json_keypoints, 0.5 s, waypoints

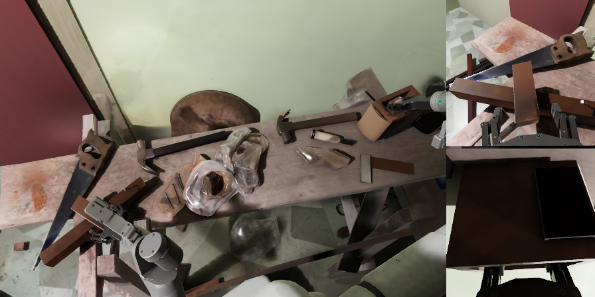R 336 -784 107, 62 -7 -78, 12 99 1, 52. L 497 170 128, 76 36 -54, 42 -91 0, 71. Camera 120 43 989, 39 -26 -88, -55 -83 0
{"right": {"points": [261.3, -775.8, 200.8, 331.4, -819.6, 106.7, 340.3, -748.2, 107.6]}, "left": {"points": [405.4, 127.0, 192.6, 516.4, 128.4, 128.1, 477.8, 211.0, 128.0]}}

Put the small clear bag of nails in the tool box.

{"right": {"points": [261.5, -776.0, 201.0, 330.8, -825.8, 106.8, 341.3, -742.4, 107.9]}, "left": {"points": [405.4, 126.8, 192.6, 516.6, 127.9, 128.1, 477.6, 211.3, 127.9]}}
